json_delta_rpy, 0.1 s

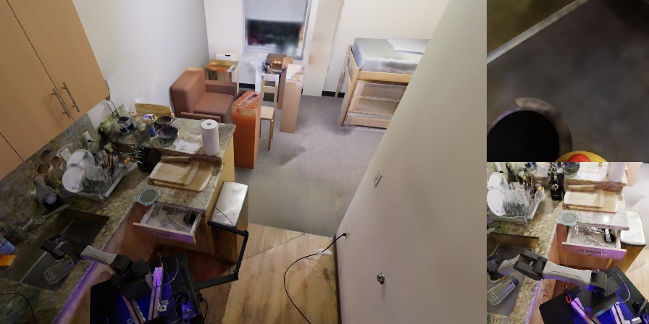R 452 446 -113, 71 17 -68, 25 -97 1, 68. Camera -786 -352 1499, 67 -29 -68, -40 -92 0

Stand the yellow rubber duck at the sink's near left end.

{"arm": {"position": {"x": -0.1, "y": 0.4, "z": 0.2}}}
